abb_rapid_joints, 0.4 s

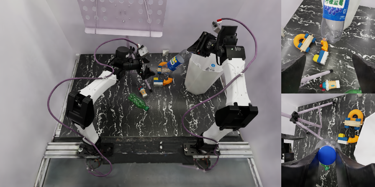R joints -3 94 109 -46 -31 24, 431 -228 369, 76 46 -46, 14 -80 -58, 29. L joints -28 100 82 -1 43 14, 399 -17 270, 32 -92 -24, -95 -32 -2, 92. Camera -182 25 950, 51 2 -86, 0 -100 -2
T_ROB_R: MoveAbsJ [-3.2,94.3,108.6,-46.0,-30.5,24.1], vmax, fine, tool0;
T_ROB_R: g_MoveTo 29.1;
T_ROB_L: MoveAbsJ [-28.2,99.5,82.3,-0.9,42.7,14.0], vmax, fine, tool0;
T_ROB_L: g_MoveTo 92.1;

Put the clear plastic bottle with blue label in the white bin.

T_ROB_R: MoveAbsJ [4.6,87.4,107.4,-35.6,-10.5,7.9], vmax, fine, tool0;
T_ROB_R: g_MoveTo 0.0;
T_ROB_L: MoveAbsJ [-22.4,79.7,70.1,-28.7,22.3,-5.7], vmax, fine, tool0;
T_ROB_L: g_MoveTo 92.4;
